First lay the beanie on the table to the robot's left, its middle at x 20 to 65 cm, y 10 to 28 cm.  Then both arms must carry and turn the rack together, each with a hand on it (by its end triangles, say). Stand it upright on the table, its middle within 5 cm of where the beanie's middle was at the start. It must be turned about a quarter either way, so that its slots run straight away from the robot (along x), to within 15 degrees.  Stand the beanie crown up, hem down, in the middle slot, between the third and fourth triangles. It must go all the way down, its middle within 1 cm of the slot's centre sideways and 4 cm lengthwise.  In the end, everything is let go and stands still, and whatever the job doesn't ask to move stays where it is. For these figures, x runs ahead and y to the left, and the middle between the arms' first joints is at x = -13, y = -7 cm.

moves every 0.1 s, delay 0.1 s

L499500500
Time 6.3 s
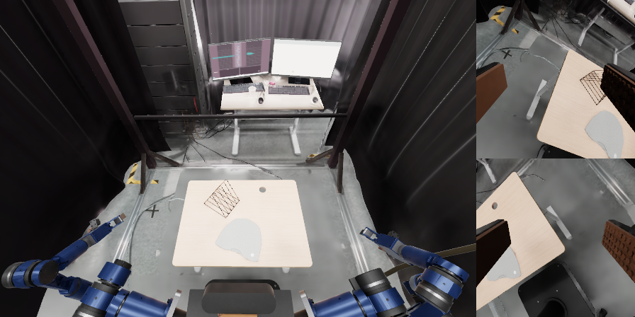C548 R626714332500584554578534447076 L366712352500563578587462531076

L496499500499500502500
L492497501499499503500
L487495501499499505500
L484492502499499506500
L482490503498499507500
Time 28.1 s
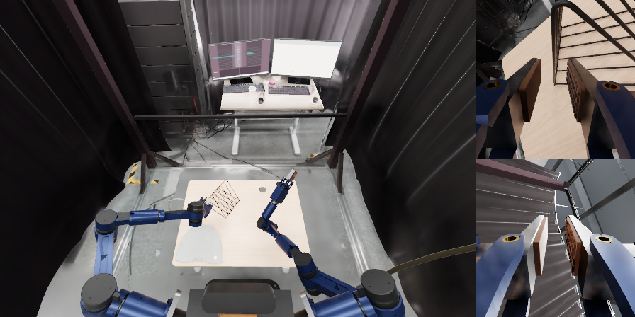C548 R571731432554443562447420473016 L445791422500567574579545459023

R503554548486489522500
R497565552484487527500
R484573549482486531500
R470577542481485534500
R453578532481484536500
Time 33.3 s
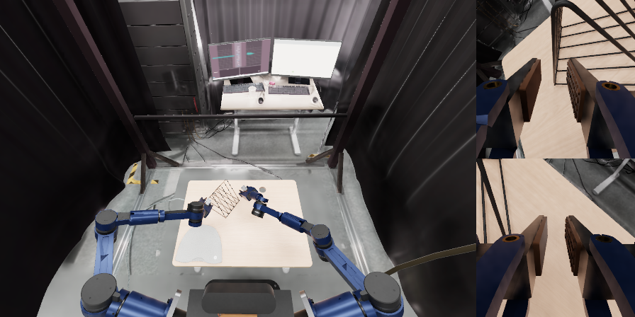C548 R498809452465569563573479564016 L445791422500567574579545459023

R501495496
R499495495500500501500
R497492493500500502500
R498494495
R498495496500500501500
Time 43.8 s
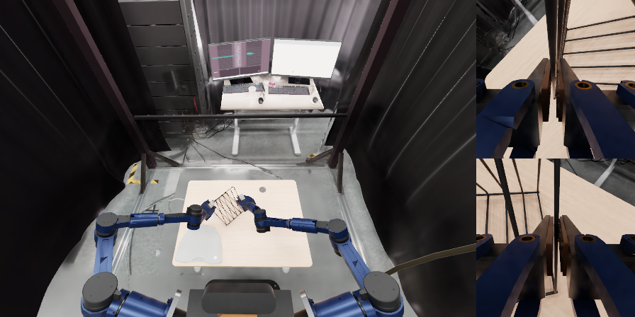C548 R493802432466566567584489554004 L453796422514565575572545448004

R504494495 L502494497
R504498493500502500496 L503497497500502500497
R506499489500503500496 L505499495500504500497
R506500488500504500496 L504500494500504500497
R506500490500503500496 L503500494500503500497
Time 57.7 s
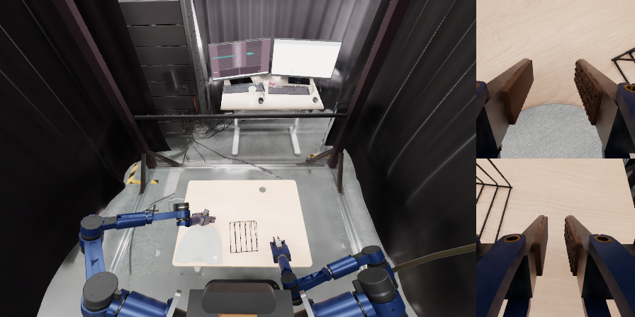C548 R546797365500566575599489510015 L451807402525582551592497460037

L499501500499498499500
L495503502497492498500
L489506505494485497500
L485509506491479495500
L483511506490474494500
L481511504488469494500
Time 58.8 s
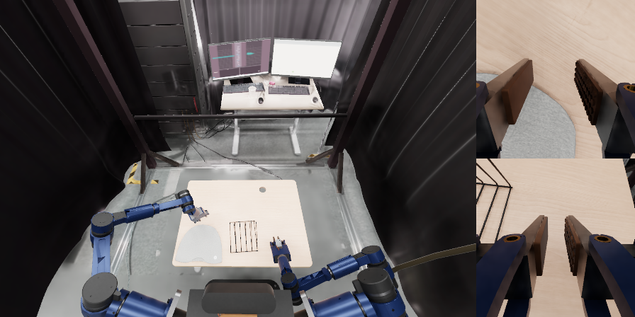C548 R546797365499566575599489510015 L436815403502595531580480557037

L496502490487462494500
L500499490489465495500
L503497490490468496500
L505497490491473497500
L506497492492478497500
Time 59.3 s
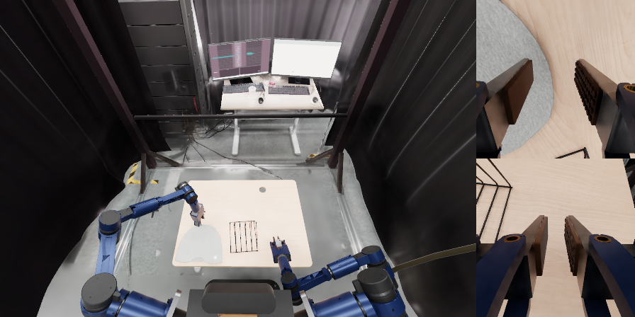C548 R546797365499566575599489510015 L435816397498600509523492597037

L506497494494484498500
L503498497497491499500
L501499499499497500500
hold
hold
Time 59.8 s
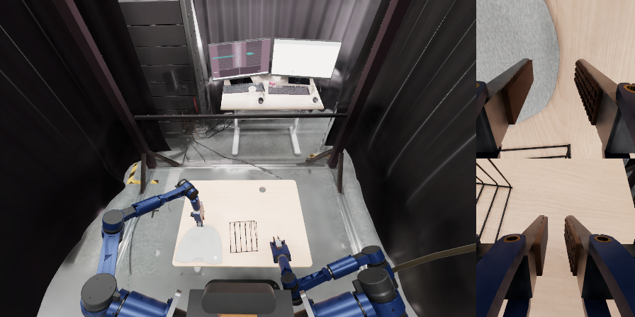C548 R546797365499566575599489510015 L437815395500600501503499600037

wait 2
L500506500
L501511500
L501511499
L500510499
L500510499
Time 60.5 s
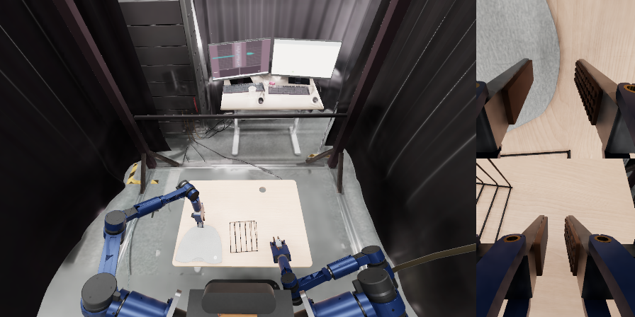C548 R546797365499566575599489510015 L437818395499600501502499600037

L500509500
L500506500
L500506499
L500507499
L500505500
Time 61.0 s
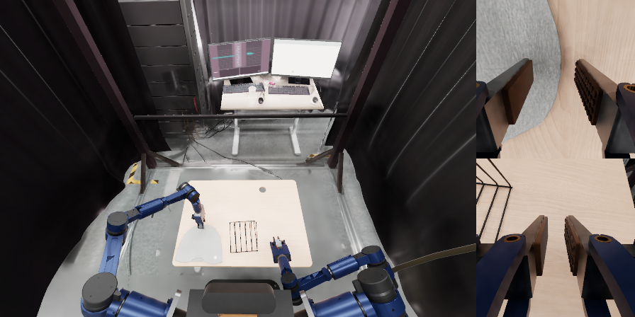C548 R546797365499566575599489510015 L437822395499600501502499600037

L501505500
L501505500
L500505499
L500502500500500500463
L500500500500500500463
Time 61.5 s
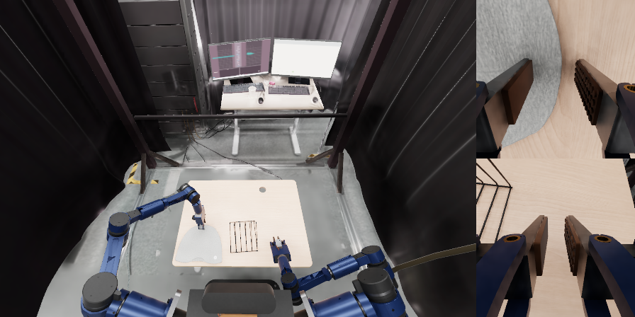C548 R546797365499566575599489510015 L437824395499600501502499600032

L500500500500500500475
L499500500500500500492
L500499500500500500492
L500500500500500500492
L500494498
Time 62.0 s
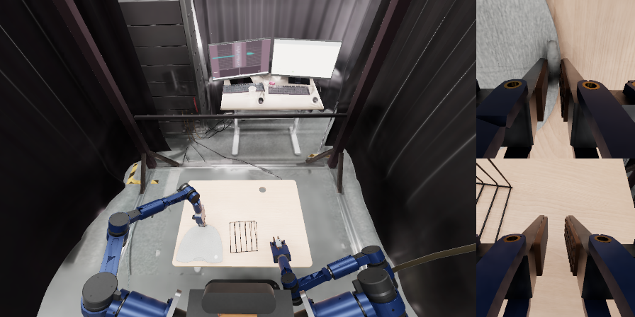C548 R546797365499566575599489510015 L437824396500600501502499600009

L500488497
L500486498
L500492500
hold
hold
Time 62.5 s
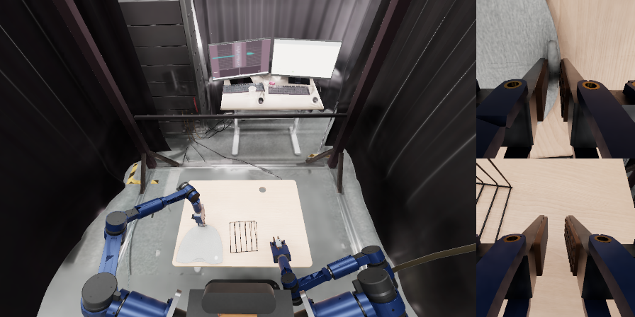C548 R546797365499566575599489510015 L437820394500600501503499600009

hold
hold
L500494498
L500489496
L499487496
L499487496
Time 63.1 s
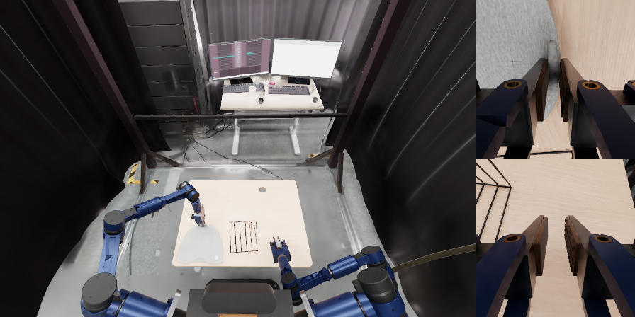C548 R546797365499566575599489510015 L437817393500600501503499600009

L499489498
L500489498
L500487497
L500487497
L500487497
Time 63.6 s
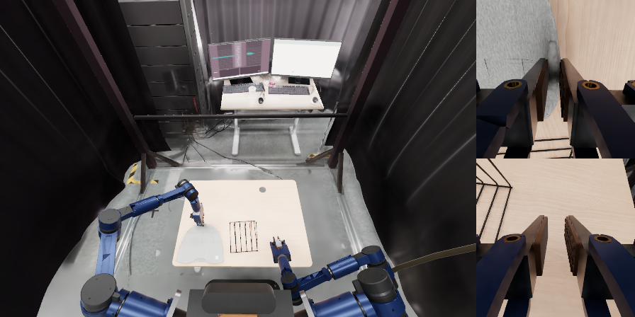C548 R546797365499566575599489510015 L437810391500600501503499600009

L500487497
L500487497
L499486497
L499486497
L500487496
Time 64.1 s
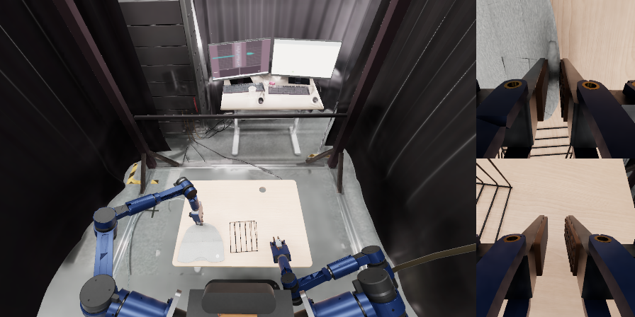C548 R546797365499566575599489510015 L437803389500600501503499600009

L500487496
L500492499
L500492498501500499492
L500489496
L499487496501500500492
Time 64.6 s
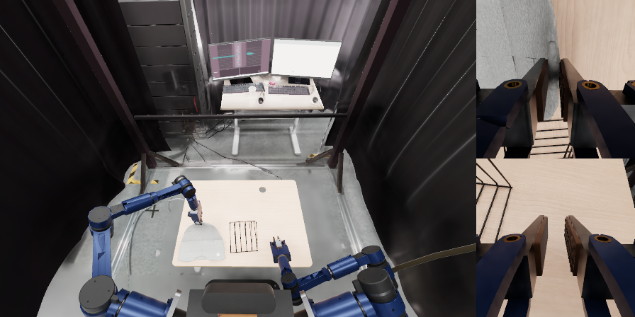C548 R546797365499566575599489510015 L437797387500600501503499600009

L500487496
L500487496502500500492
L500493498
L500493497
L499488496502500500492
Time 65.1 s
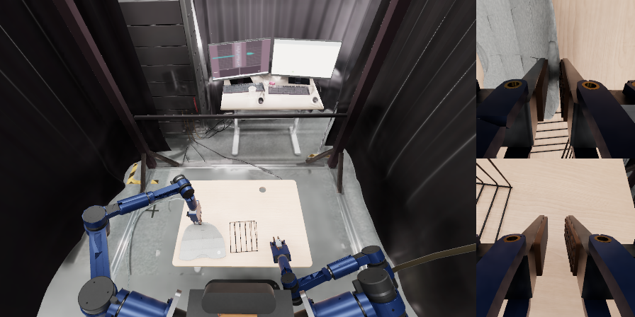C548 R546797365499566575599489510015 L437792385500600503503497600009

L499487495
L500487495502500500492
L500487495503500500492
L500493497
L500493497502500500492
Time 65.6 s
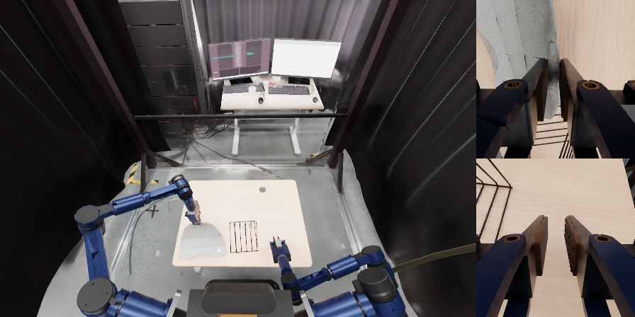C548 R546797365499566575599489510015 L437785382501600507503493600009

L499489495504500500492
L499488495505500500492
L500488494504500500492
L500488494504500500492
L500493497
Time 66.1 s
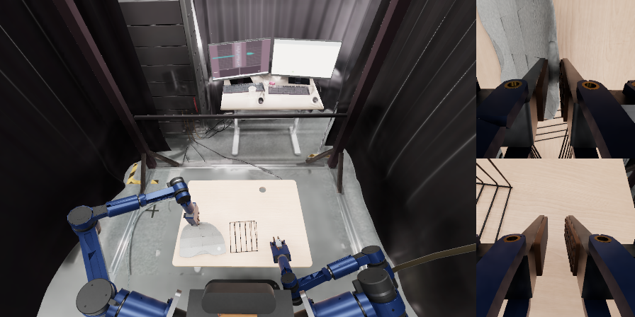C548 R546797365499566575599489510015 L437780379500599514502486599009

L500493496504501499492
L500490494506500499492
L499489493507500500492
L499488493507501500492
L500489493507501500492
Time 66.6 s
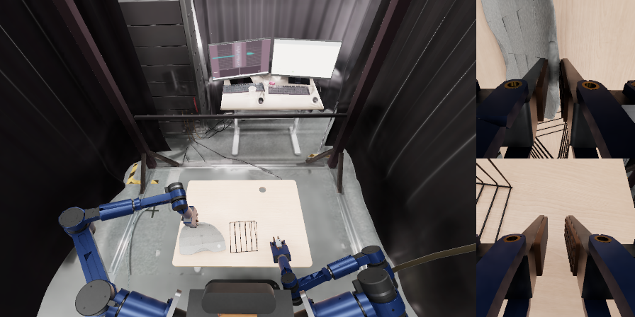C548 R546797365499566575599489510015 L437775376501597524502476597009

L500489494505500500492
L500487496504500500492
L500486498504500500492
L500486497503500500492
L500488497503500500492
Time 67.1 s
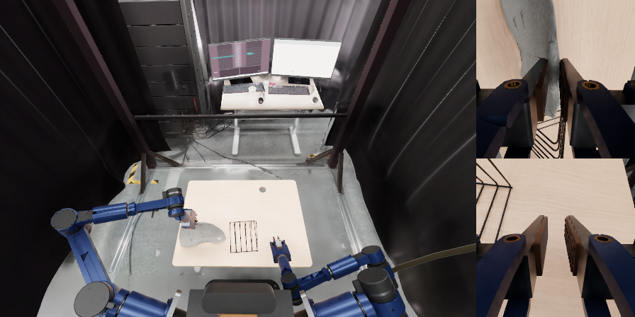C548 R546797365499566575599489510015 L437768374501594533502467594009

L501488499502502500492
L502486500500504500492
L502486500500504500492
L502486500501503500492
L502486500501503500492
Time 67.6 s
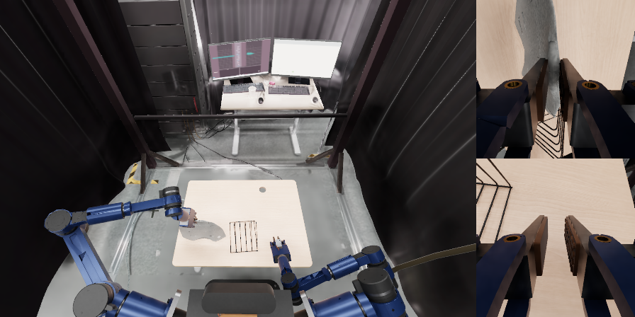C548 R546797365499566575599489510015 L438761373503594535507465593009

L503486501500505500492
L504487501500506500492
L504487500501506501492
L504486501501506501492
L504486501500506500492
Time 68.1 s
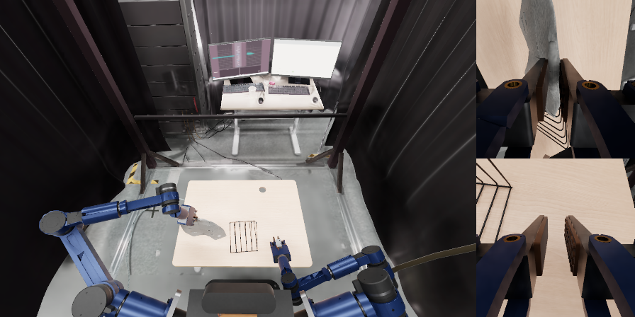C548 R546797365499566575599489510015 L440754373505594535517465592009

L502492501500504500492
L503493501501504500492
L506490500501506500492
L506488501500506500492
L506487501500507501492
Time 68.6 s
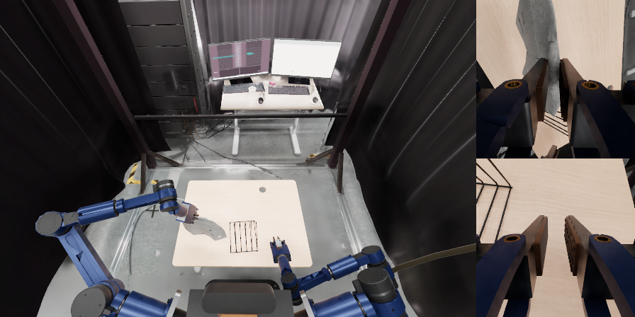C548 R546797365499566575599489510015 L442748373508593535526464590009

L506487501501507501492
L507488501501507500492
L508488501501507500492
L508489501501507500492
L508489501500507501492
